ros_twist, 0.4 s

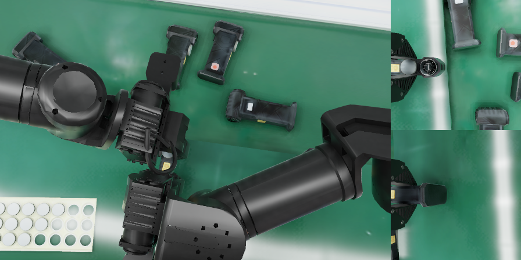R 258 84 68, 34 -2 -94, 6 100 0, 28. L 309 82 97, 0 -1 -100, -7 -100 1, 25. Camera 157 6 810, 27 4 -96, 14 -99 0

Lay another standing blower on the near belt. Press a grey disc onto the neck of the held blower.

right_twist: {linear: {x: 0.000, y: 0.000, z: 0.000}, angular: {x: 0.00, y: 0.00, z: 0.00}}
right_gripper: {position: 0.000}
left_twist: {linear: {x: 0.000, y: 0.000, z: -0.008}, angular: {x: 0.00, y: 0.00, z: 0.00}}
left_gripper: {position: 0.019}
